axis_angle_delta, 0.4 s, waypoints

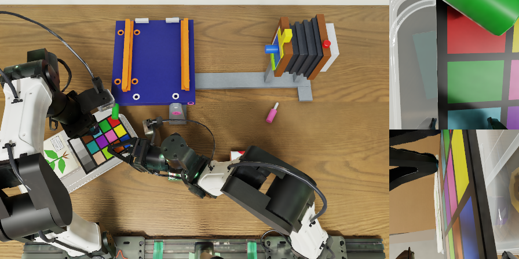R 234 219 105, 19 97 -17, -3 -17 -98, 44. L 296 284 117, -1 -26 -97, -82 -55 15, 24. Camera 22 31 890, 33 -1 -94, 0 -100 1

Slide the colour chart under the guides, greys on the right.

right position: 0.2 -0.1 0.1; rotation: 0.97 -0.25 0.00 2.2; gripper: 3.0
left position: 0.9 0.4 2.1; rotation: 0.25 -0.97 0.01 1.7; gripper: 2.4
